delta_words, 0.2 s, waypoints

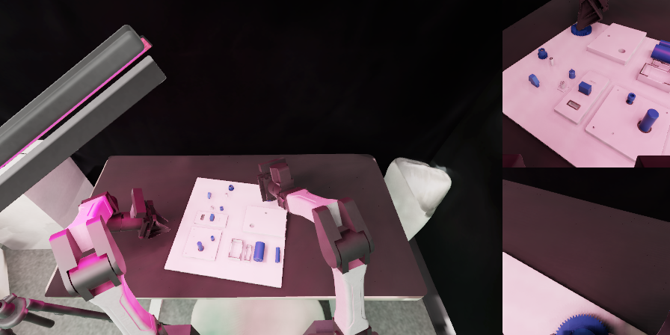R 63 848 597, -27 61 74, 94 0 35, 50. L -296 806 428, 81 48 35, 40 0 -92, 28. Camera 882, -1 76 65, 100 1 0

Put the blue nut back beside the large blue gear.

R left 19 up 56 away 6 tipaway 6 ccw 1 tipleft 2 open 1 L right 0 tipaway 0 open 1
